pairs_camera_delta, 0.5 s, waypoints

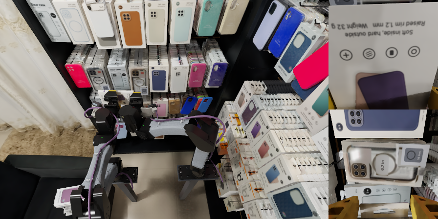R -129 -59 822, 5 -76 65, -1 65 76, 49. L -244 -55 818, 2 -79 62, 2 -61 -79, 88. Camera 1192, 2 -60 -80

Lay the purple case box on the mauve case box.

R: position x=+2 y=+0 z=-1 rotation rx=+0.1 ry=+0.1 rz=+0.7 grip=+13 | L: position x=-2 y=+0 z=+0 rotation rx=+0.0 ry=-0.2 rz=-0.3 grip=-4
